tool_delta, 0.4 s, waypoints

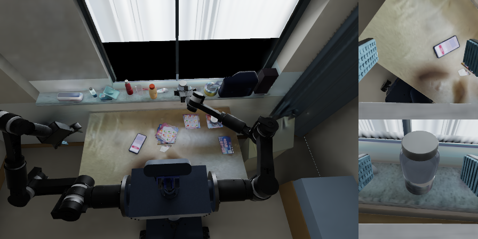R 41 1096 870, -11 54 83, 99 0 13, 83. L -534 914 408, 0 95 32, 73 -21 65, 84. Camera 1413, 1 87 49, 100 -1 0

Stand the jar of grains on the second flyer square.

R480503606500500500501 L499499502500500500500
